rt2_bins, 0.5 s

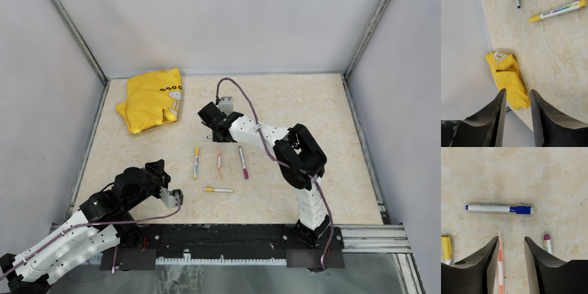R 366 -17 75, 63 -1 -78, -2 -100 0, 31. L 195 186 155, 70 -50 -50, -48 18 -86, 27. Camera -186 -51 941, 50 5 -86, 1 -100 -5

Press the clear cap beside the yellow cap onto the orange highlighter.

0 151 87 147 127 131 127 162 128 128 128 128 128 129 174
